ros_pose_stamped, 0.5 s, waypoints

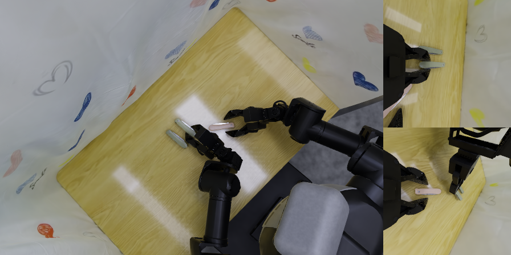R 363 -154 22, 47 51 -72, 74 -68 0, 45. L 457 -44 26, 71 0 -70, 0 -100 0, 25. Camera 359 62 1412, 7 -9 -99, -76 -65 0
right_pose: {position: {x: 0.3629, y: -0.1539, z: 0.0223}, orientation: {x: -0.848, y: -0.373, z: -0.344, w: 0.152}}
right_gripper: {position: 0.0452}
left_pose: {position: {x: 0.4567, y: -0.0436, z: 0.0259}, orientation: {x: 0.922, y: 0.002, z: 0.387, w: 0.001}}
left_gripper: {position: 0.0251}

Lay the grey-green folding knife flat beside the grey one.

right_pose: {position: {x: 0.3643, y: -0.1530, z: 0.0100}, orientation: {x: -0.848, y: -0.373, z: -0.344, w: 0.150}}
right_gripper: {position: 0.0455}
left_pose: {position: {x: 0.4559, y: -0.0416, z: 0.0149}, orientation: {x: 0.923, y: 0.001, z: 0.385, w: 0.000}}
left_gripper: {position: 0.0031}
